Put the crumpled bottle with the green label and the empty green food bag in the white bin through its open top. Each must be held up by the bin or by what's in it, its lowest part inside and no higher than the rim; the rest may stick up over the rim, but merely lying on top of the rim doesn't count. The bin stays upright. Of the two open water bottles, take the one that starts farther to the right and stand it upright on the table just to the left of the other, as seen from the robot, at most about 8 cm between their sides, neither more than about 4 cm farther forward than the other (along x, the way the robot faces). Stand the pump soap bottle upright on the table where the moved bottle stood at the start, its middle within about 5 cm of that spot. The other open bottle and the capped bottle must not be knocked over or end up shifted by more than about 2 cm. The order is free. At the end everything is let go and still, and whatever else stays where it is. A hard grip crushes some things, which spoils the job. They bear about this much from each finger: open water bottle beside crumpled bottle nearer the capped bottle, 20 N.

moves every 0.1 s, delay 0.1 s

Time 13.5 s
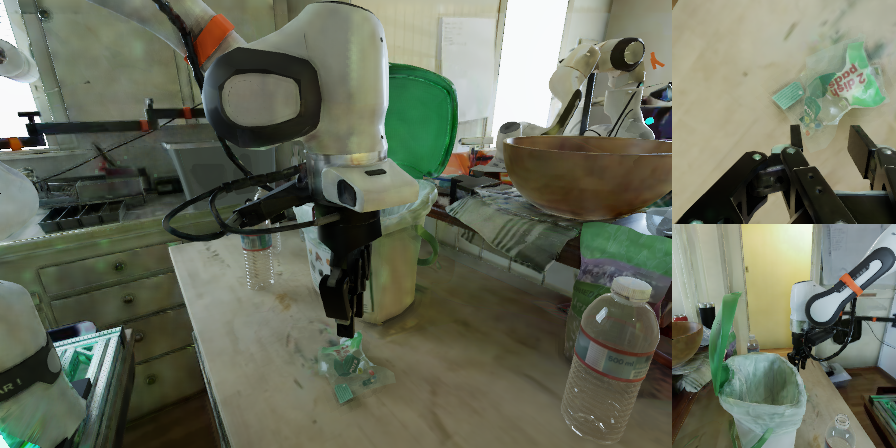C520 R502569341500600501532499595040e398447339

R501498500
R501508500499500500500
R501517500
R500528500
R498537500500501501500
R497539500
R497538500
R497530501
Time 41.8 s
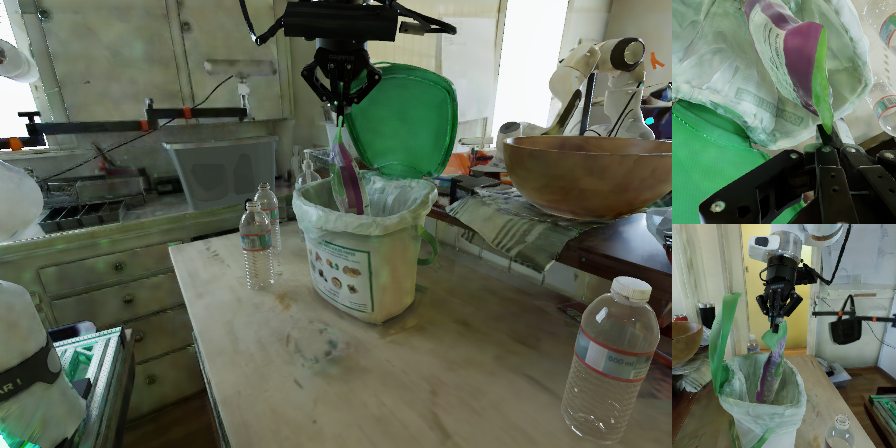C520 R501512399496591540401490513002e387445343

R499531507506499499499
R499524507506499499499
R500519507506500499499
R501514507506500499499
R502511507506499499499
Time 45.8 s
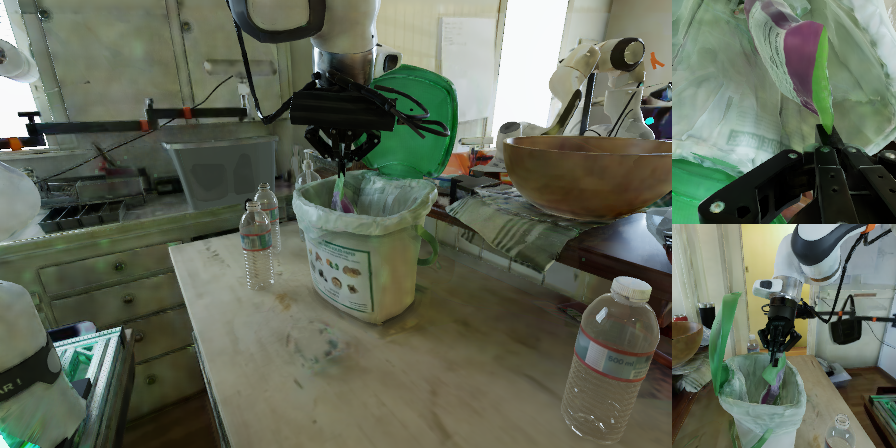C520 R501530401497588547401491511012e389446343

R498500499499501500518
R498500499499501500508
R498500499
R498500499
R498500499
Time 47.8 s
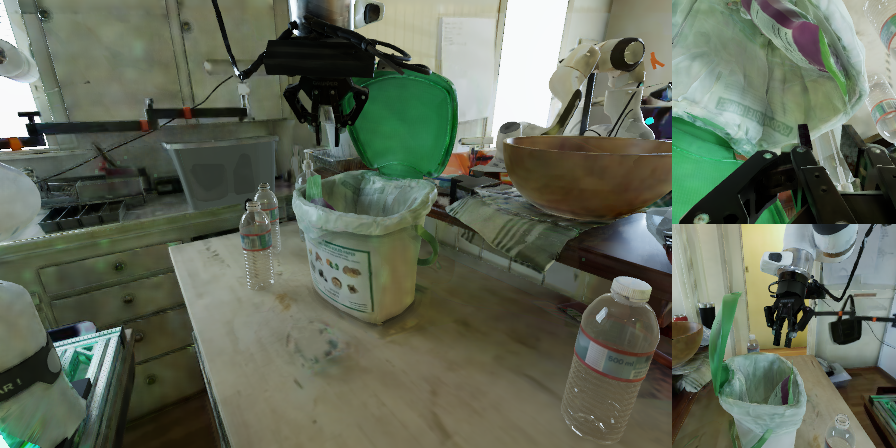C520 R493516399499590545401493513029e376446341

R453505500507500496524
R452506503507499495524
R453508504508499495522
R454512507508499494513
R456516510508498494500
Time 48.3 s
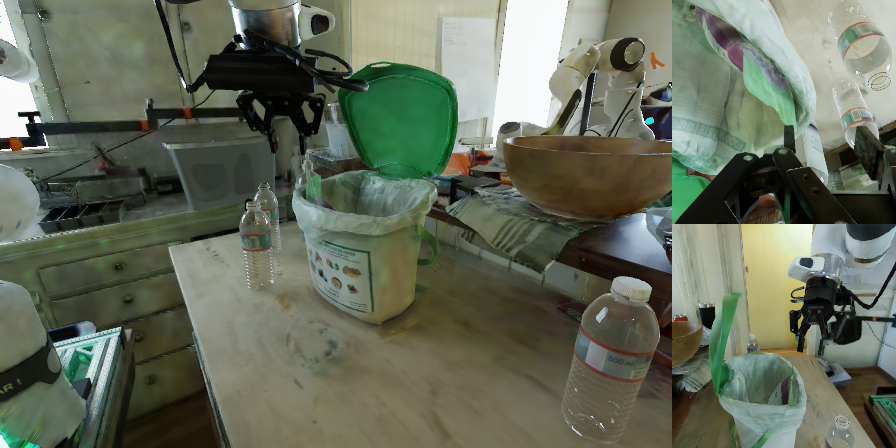C520 R475520398501588547401494514053e359449338

R458518511508498494500
R462522515508498494500
R468523517508498494500
R474521517507498495500
R483513514506498496500
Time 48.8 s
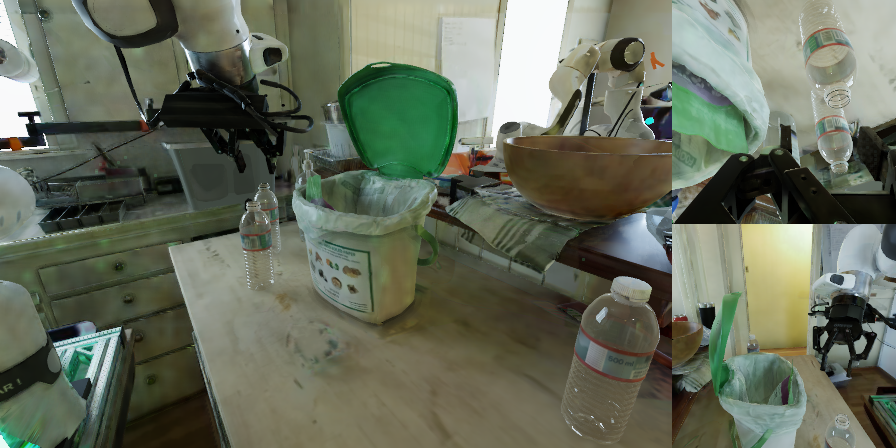C520 R461529402504586551401496513053e345454334

R488510514506498496500
R491507514506498496500
R492506515506498496500
R493505515506498497500
R495503514505498497500
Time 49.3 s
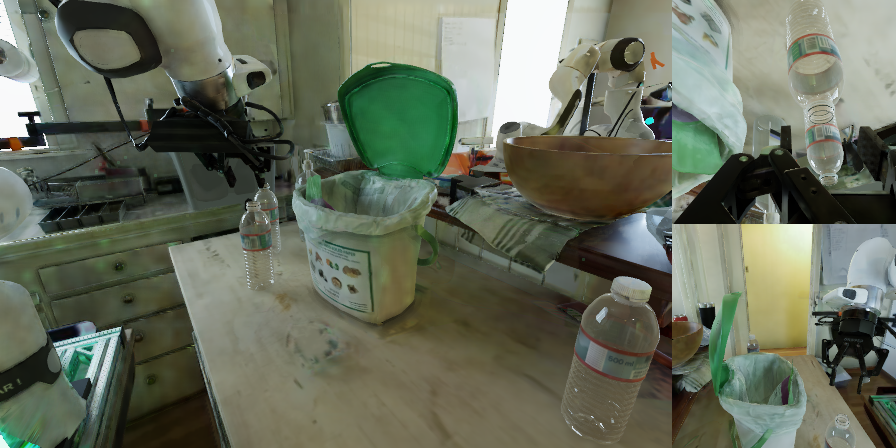C520 R456535404505585553401498513053e341457332

R497500512505498497500
R498499512505498497500
R497499513505498497500
R496500513505497497500
R496500513505497497500
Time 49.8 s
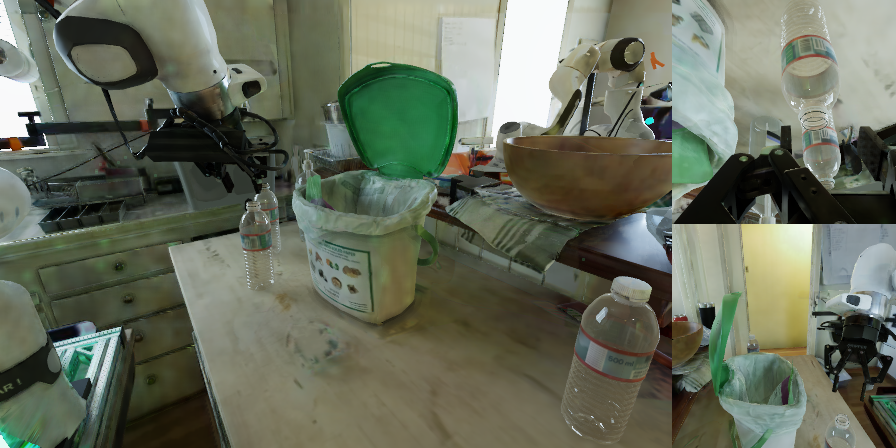C520 R455537405505584553401498513053e340458331

R498498512505497497500
R499496511505498497500e499501500
R500494510505498498500e499500501
R501494509504498498500
R503494508504498497500
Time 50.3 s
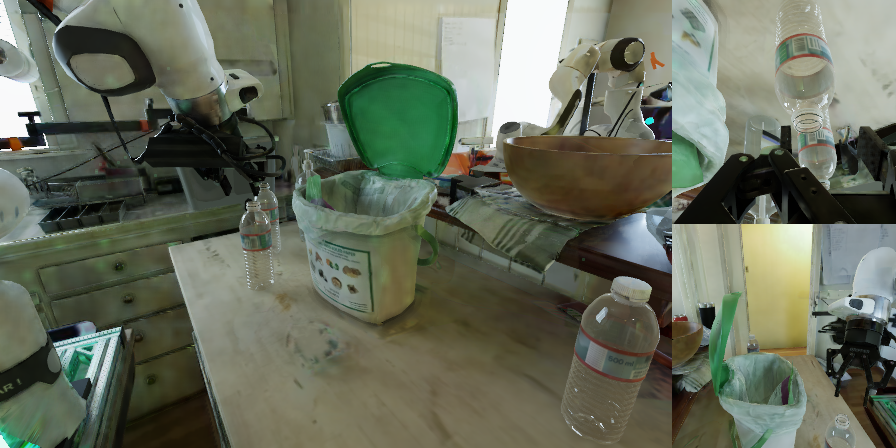C520 R453538406505584554401498512053e340458330

R503494507504498498500
R503495506503499498500
R502496504
R502498502
R501498501
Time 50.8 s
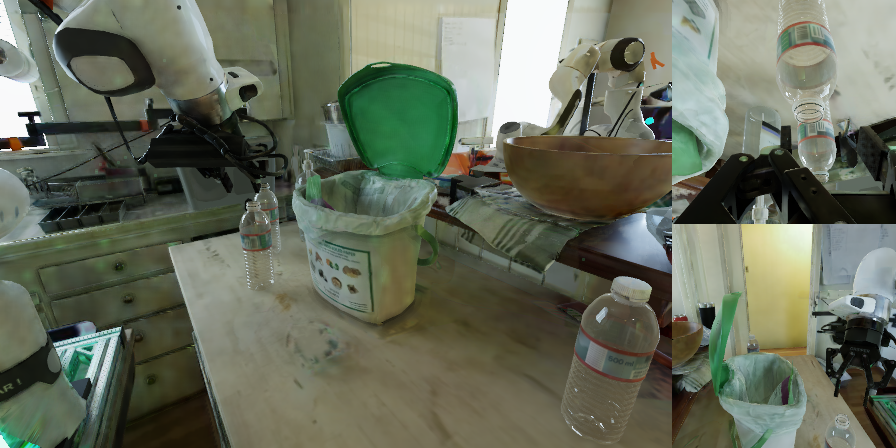C520 R454537408506582557401500511053e340458331

hold
hold
R503508502
R505518504
R505526509
R503531513
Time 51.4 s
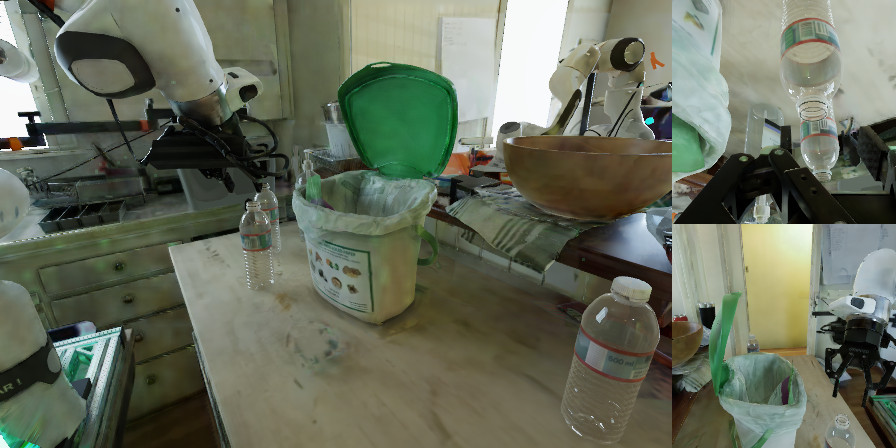C520 R455539409508581557401502512053e341457331

R502529515
R501525515
R500521514
R499515511
R499511509
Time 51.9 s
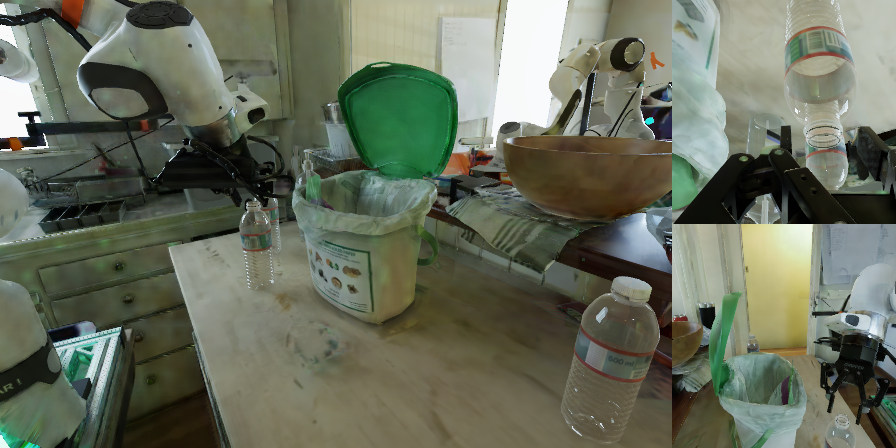C520 R456547412508582557401501512053e346454333

R498507507
R498504506
R498503505
R498503505500499501466
R499503505500499501466
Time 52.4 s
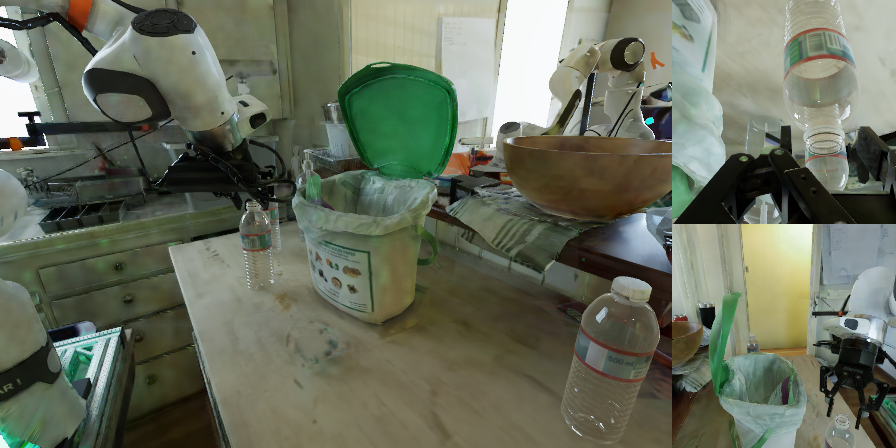C520 R456548413507582557401501511051e348453333

R500502503500499501469
R501501502501500501478
R502499501501500501488
R501498500
hold
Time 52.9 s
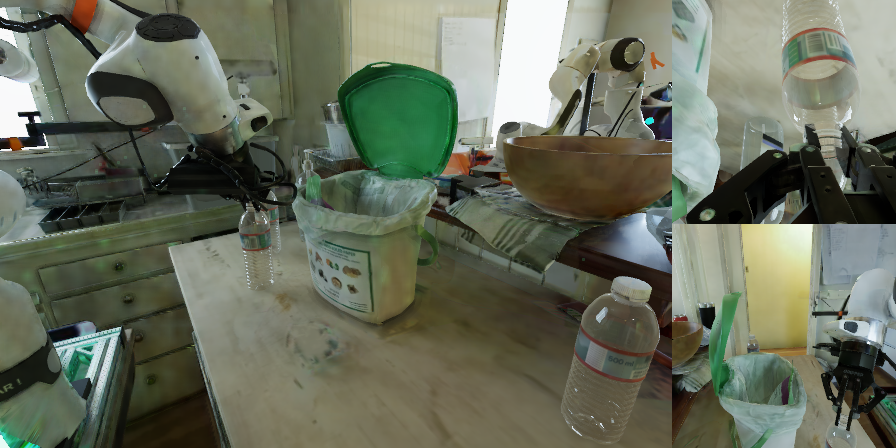C520 R455549413506582557401500511019e349453333

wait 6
R499496500
R499491500
R499488500
R499486499
R498490497
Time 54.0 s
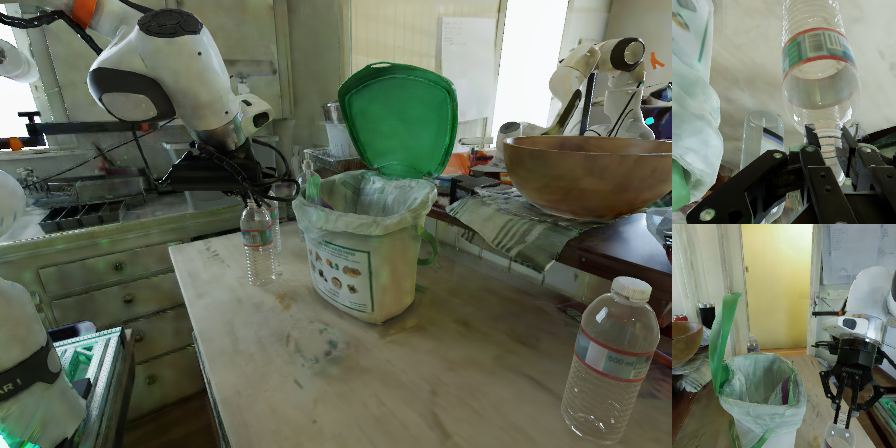C520 R456546415506581558401500510019e350452333

R498493495
R497497493
R497498493
R497498493
R497498493
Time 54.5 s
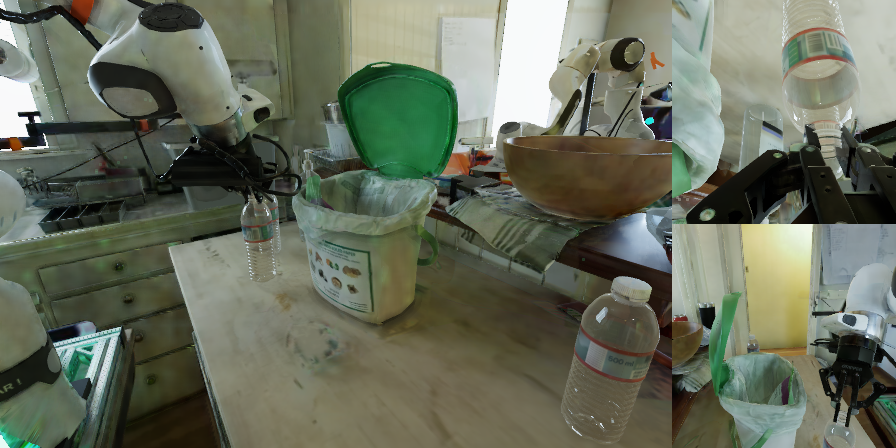C520 R456545415506581559400500509019e349453333

R498498494
R499499495
R499500496
R499502497
R499503498
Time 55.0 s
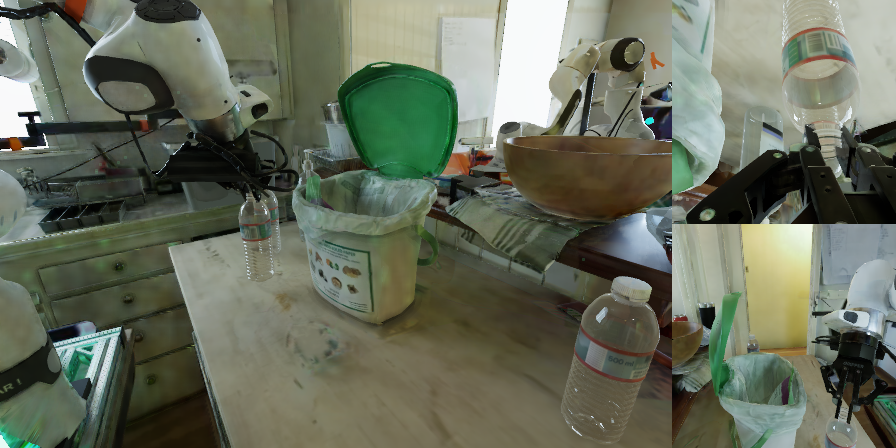C520 R456543414506582558401500511019e348453332

R499504499
R499503499
hold
hold
hold
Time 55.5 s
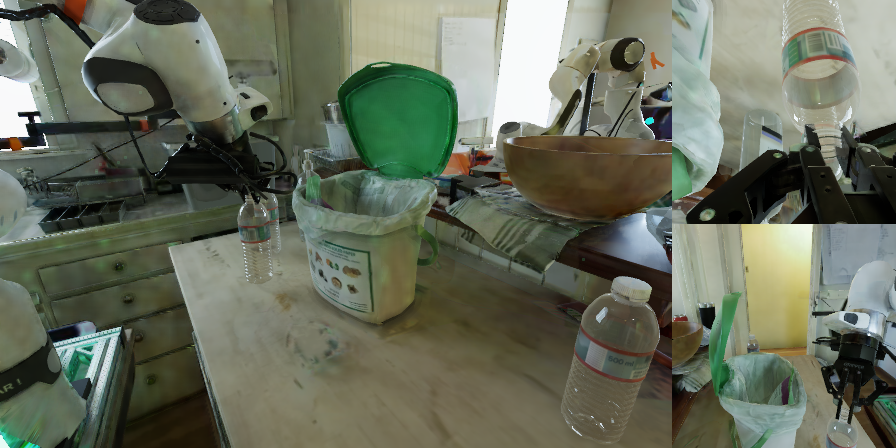C520 R455544413506582557401499511019e347454332

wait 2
R495501508
R489502515500498499500
R480503525500497500500
R473502534501496500500
R477501532502497500500
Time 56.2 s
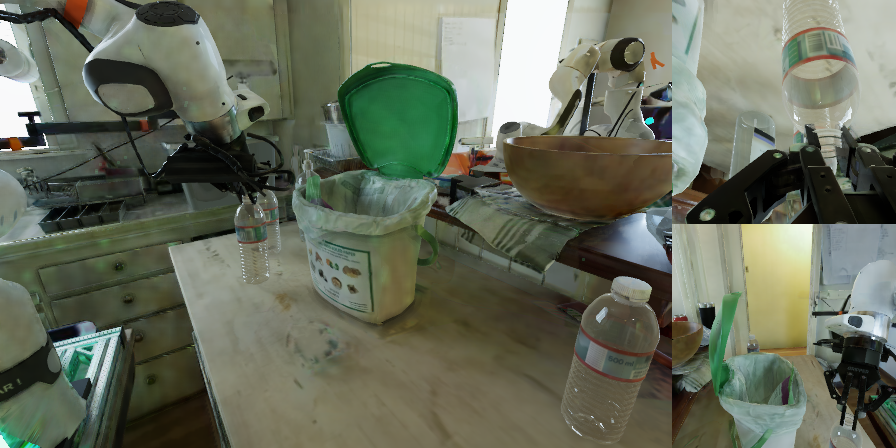C520 R451546418504583555400500507019e347454333

R476499535503497499500
R475499537503497499500
R475499538503497500500
R474499542503497500500
R474498545503496500500
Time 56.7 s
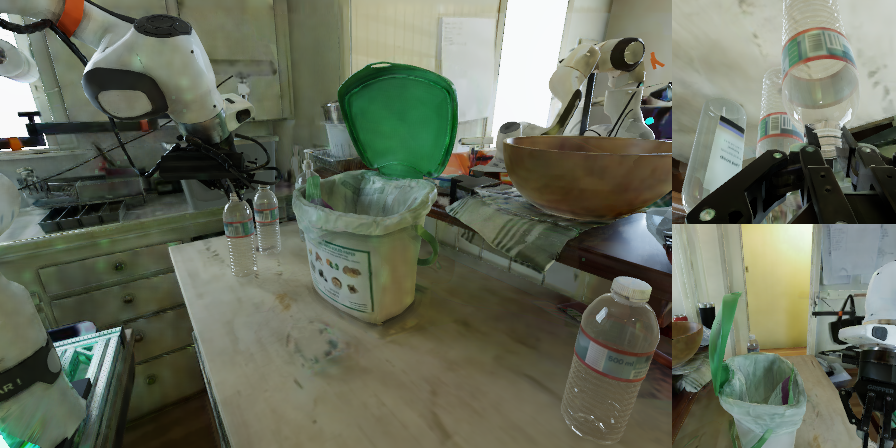C520 R441547428501584555400501502019e346454332

R477497545503496501500
R479497550503496501500
R482497554503496502500
R484499553503496502500
R488499557503495503500
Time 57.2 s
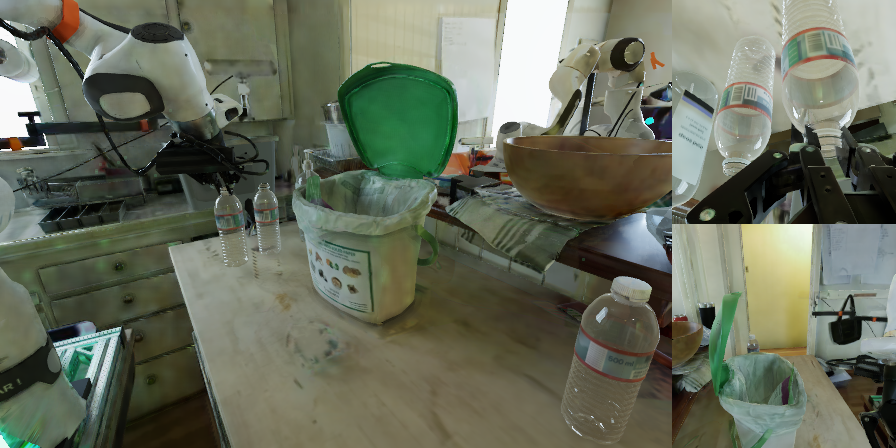C520 R432546441500584555400503495019e349453333

R491500560503495503500
R494500557503496503500
R501501559503496504500
R508501560503496504500
R511501552503497503500
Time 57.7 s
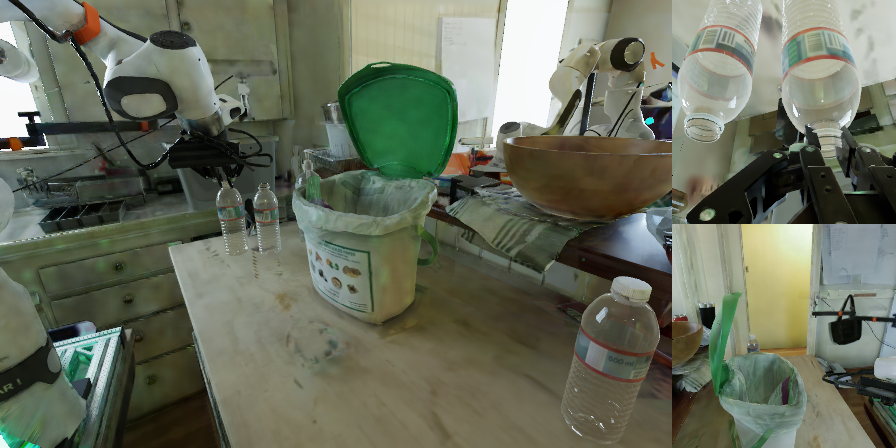C520 R429545457496583556401502489019e359449340

R520502551502498503500
R524503547501498502500
R524503543501498502500
R523504539502498502500
R521504535502499502500
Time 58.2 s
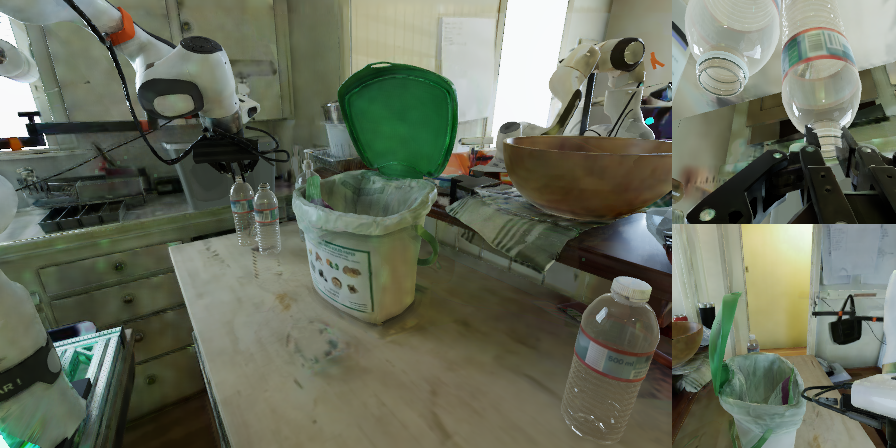C520 R435545469494583556401502486019e372447348

R519504531
R516504527
R514504524
R512504521501500502500
R512505520
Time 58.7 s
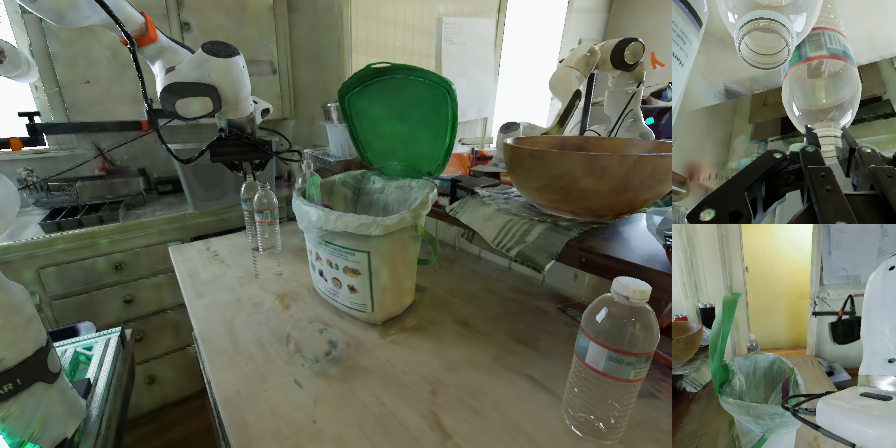C520 R440546475493583556401501485019e380446352

R511504518
R509507516
R507510514
R505509512
R505507511
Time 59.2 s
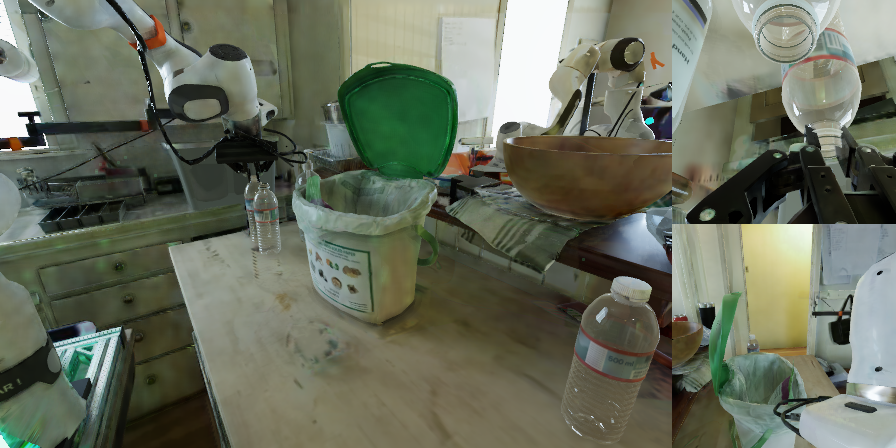C520 R441547477492583556401500485019e384447354

R505504510
R505503510
R505502510
R504503509
R503503507
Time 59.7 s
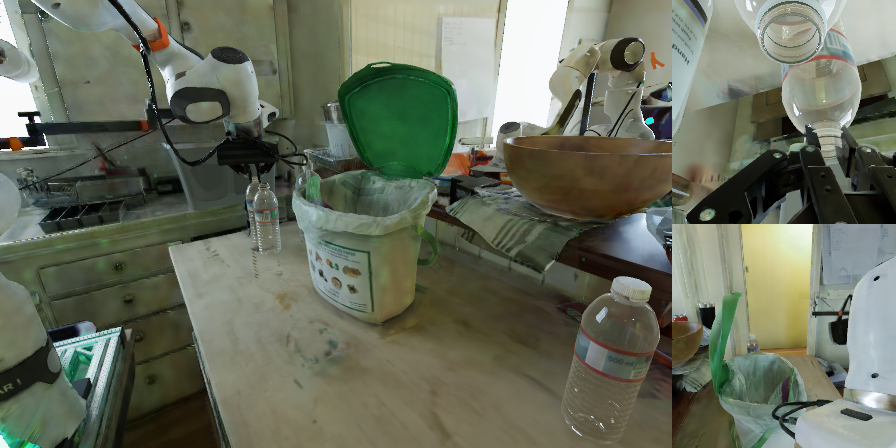C520 R442548478492582556401500486019e386447355

R501502504
R500501502
hold
R498500499
R498500498
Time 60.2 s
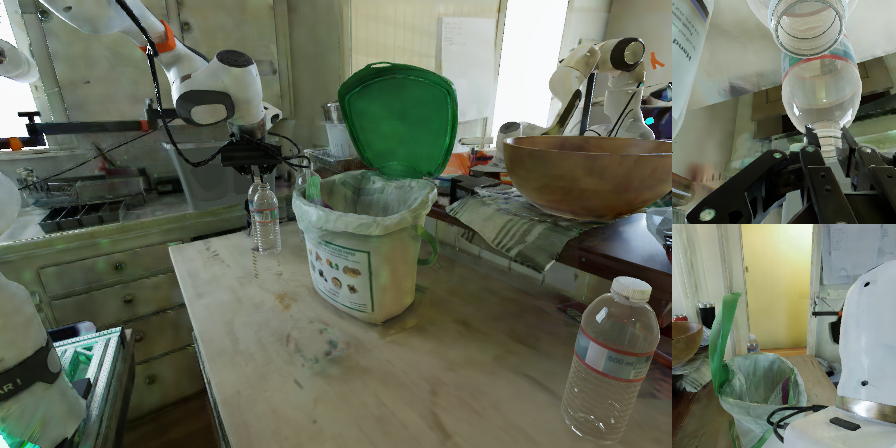C520 R442549480491582557401500485019e388447356

R499500498
R499500498
R499500498
R499500498
R499500498
R499500498
R499500498
R500500498
R500500497
R500500497
R500500497
R500500497
R500500498
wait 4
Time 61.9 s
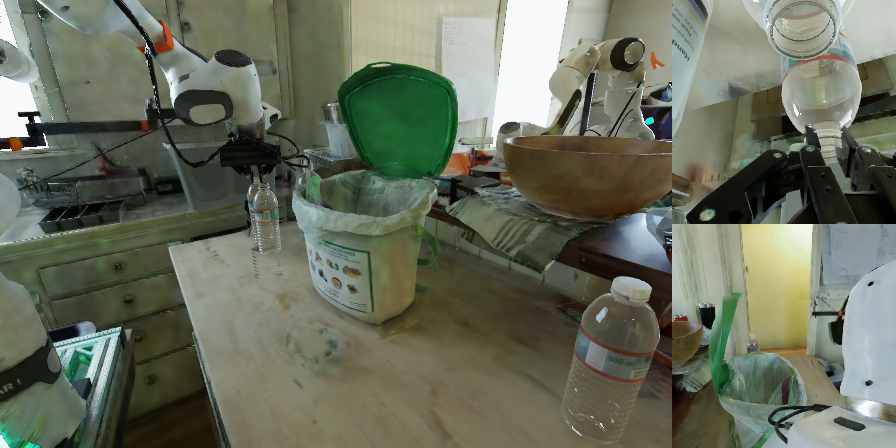C520 R442549479492582556401500485019e387447356

hold
R500500500500499500522
R500500500500499500522
R500500500500500500520
R500500500500500500510
hold
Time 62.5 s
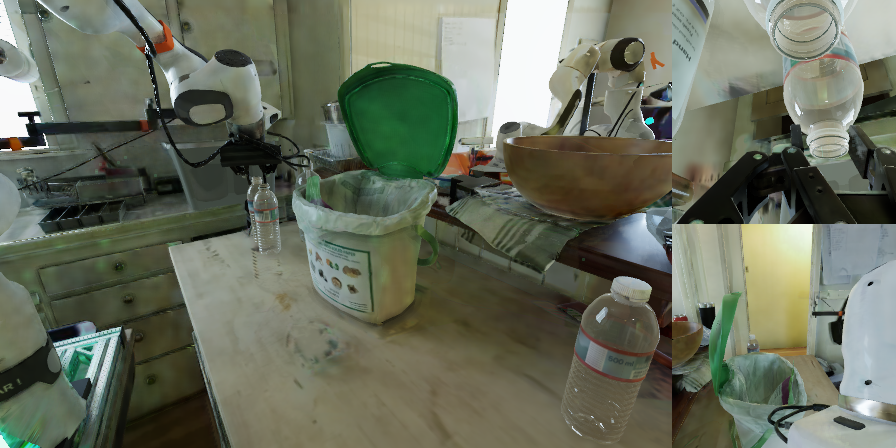C520 R442549479492582556401500485042e387447356

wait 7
R501490494
R502481488
R502470480
R501463473
R501466474499504501500
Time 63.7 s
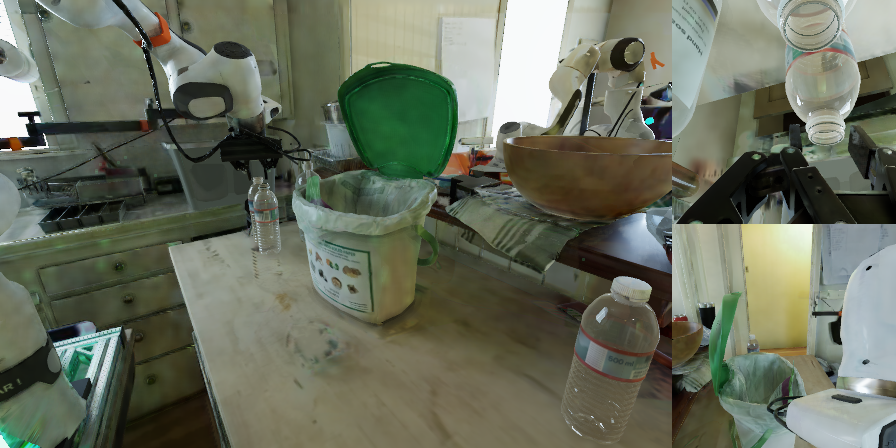C520 R444542476492582557401501485041e383447353

R501473478499508501500
R505481483498515502500
R510486486497521503500
R518489490497525503526
R524491493497527502526
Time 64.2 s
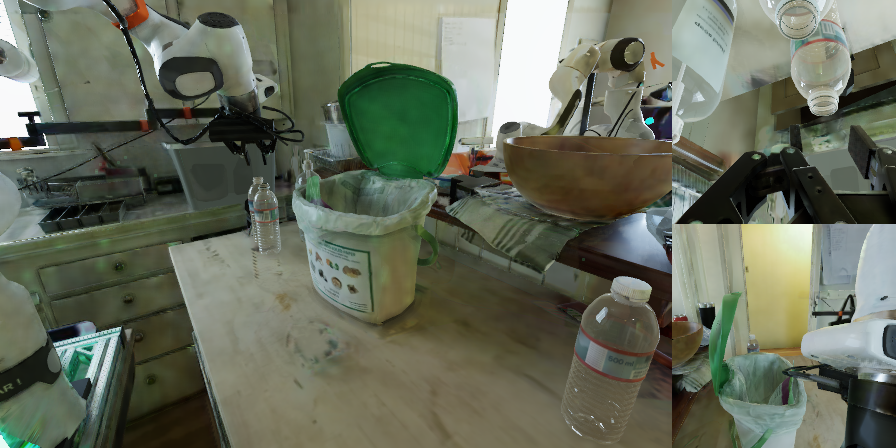C520 R447533471501582557400500501043e373446349

R528493496497528502523
R530493497497529502514
R530493499498529502505
R530491502499529502500
R530490505500529501500
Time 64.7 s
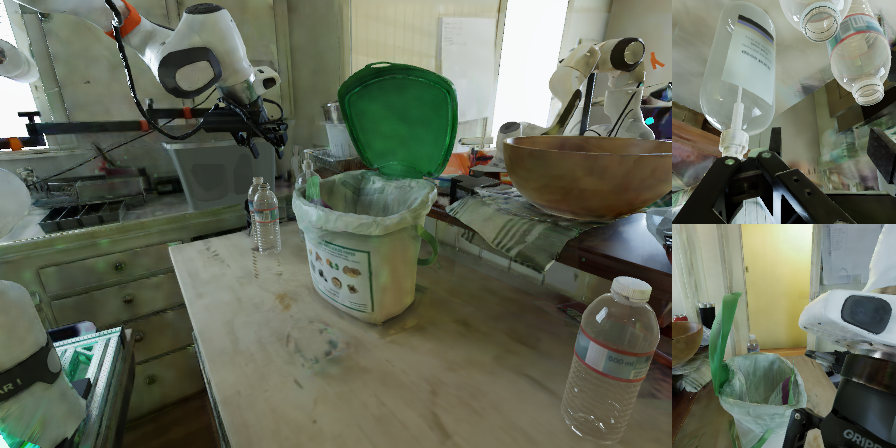C520 R457530469519584551406500535067e370447351

R530490506501529501500
R528490508502528500500
R526491509502527500500
R520492508502521500500
R517492508502519500500
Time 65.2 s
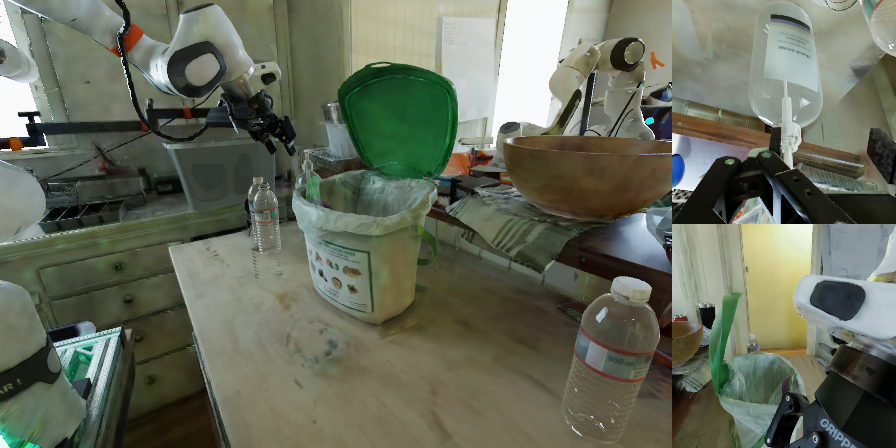C520 R466529470535584542422501563067e368448357

R516491508502517500500e500504515
R515491509502517499500e499504515
R512492508502513500500
R511491509502512500500
R511491509502513499500
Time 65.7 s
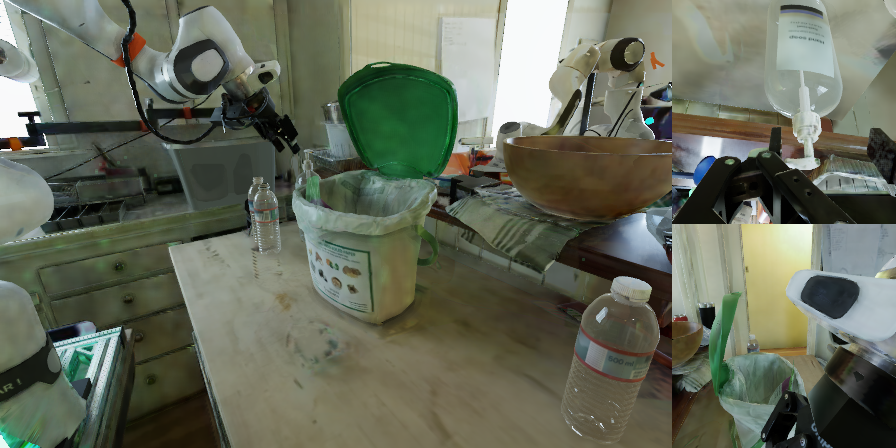C520 R469528471542583537433501574067e367450361

R511491509502512499500
R509491508501511499500
R508492508501510500500
R507492506500508500500
R506493505500506501500
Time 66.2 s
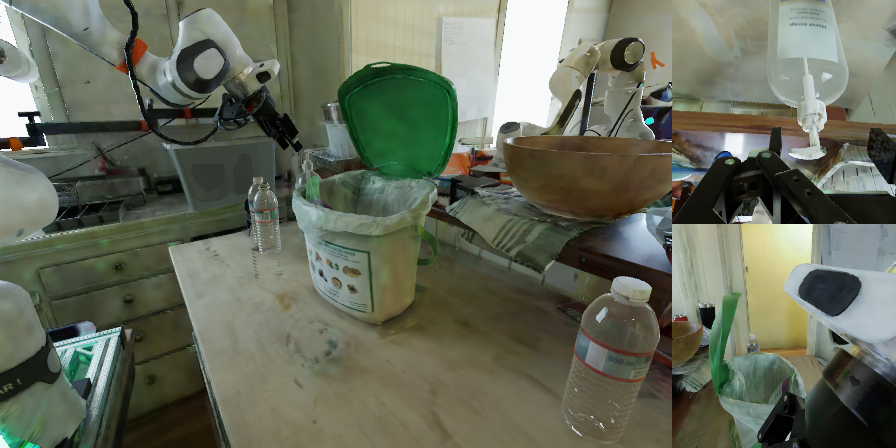C520 R471527473547582534441501581067e365451364

R505494504500505501500
R504494504500504501500
R504495504500503501500
R504495504500503501500
R503495503
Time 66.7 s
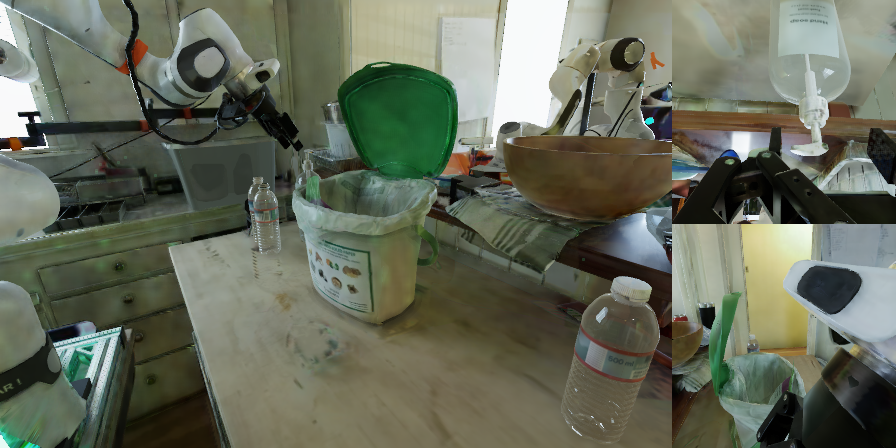C520 R472526473548582533443501582067e365452366

R502496502
R501498501
hold
hold
hold
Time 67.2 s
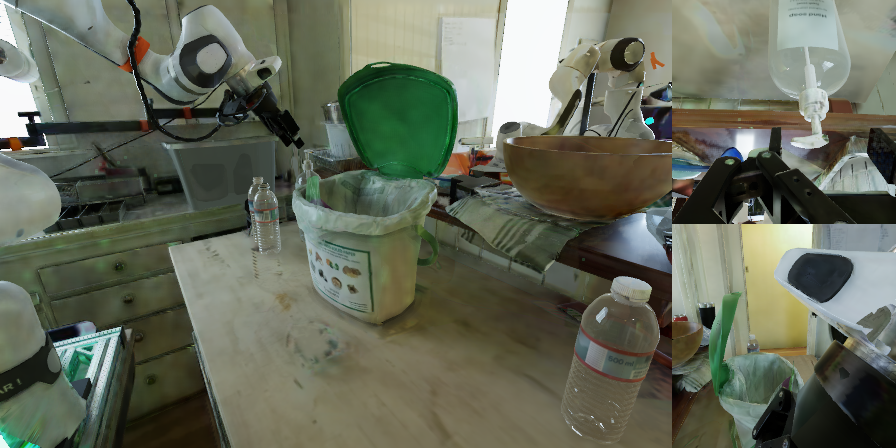C520 R472525474548582532444500583067e366452367

hold
R504509503
R508516505
R513524509
R516527513
R512519513503499501500
R511515515504498501500
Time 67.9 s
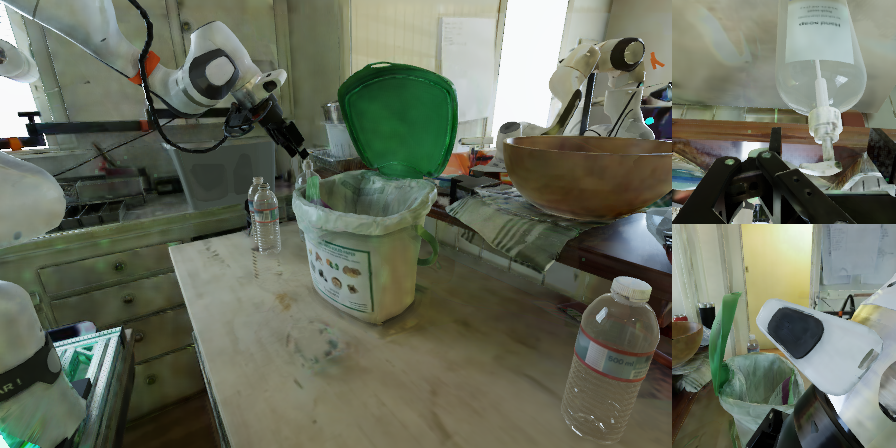C520 R476535474549583528446504584066e369453372

R509510516504498501500
R508508516504497501500
R507505514504498501500
R506503513505498500500
R503498512505497500500
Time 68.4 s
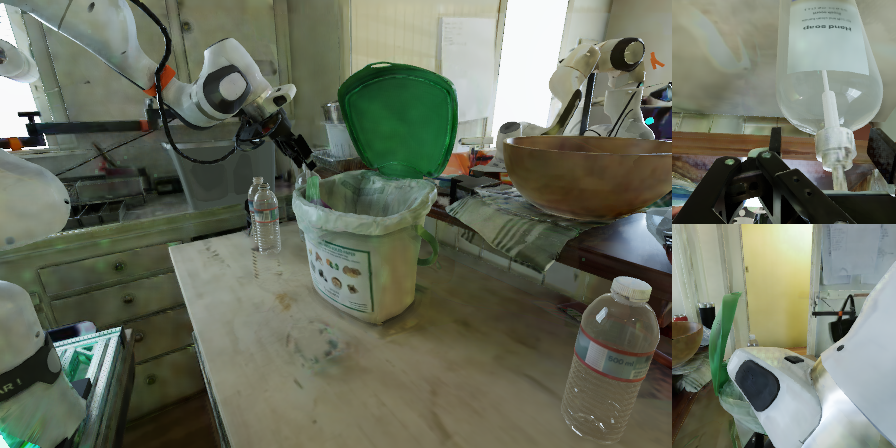C520 R480541477548583527446504584066e373455376

R501495511505497500500
R499492510505497500500
R499491509505498500500
R499491508505498500500
R499491508504498500460
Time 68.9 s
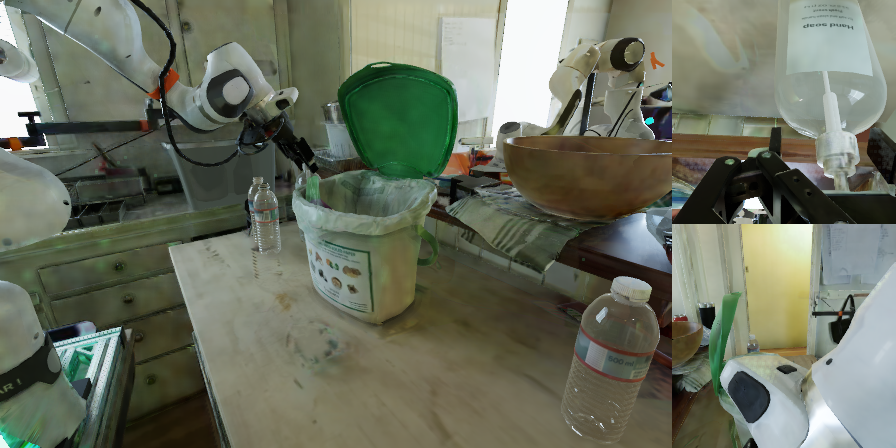C520 R481541478549583528446503584066e374455377

R498493507504498501460
R498495505503498501460
R498498502502498501460
R499500500500499501460
R499501499499499500465
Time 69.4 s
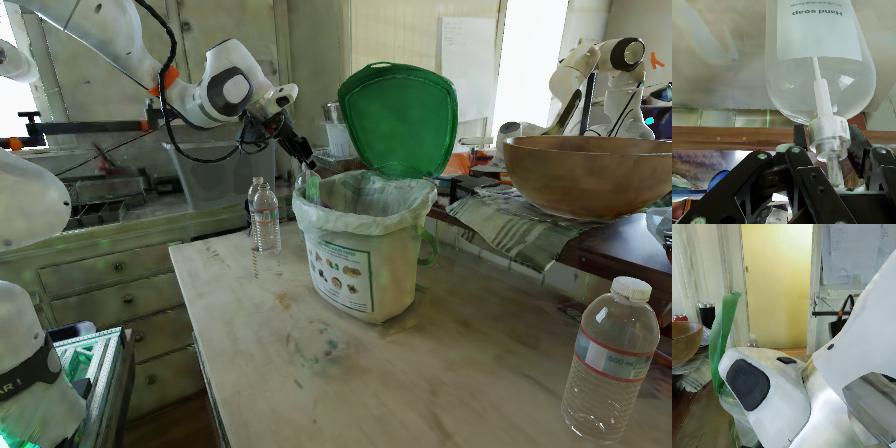C520 R480539480548582532445499583033e376454376

R500502499499499500467
R500502499499500500467
R500502499499500500467
R500502499
R500502498
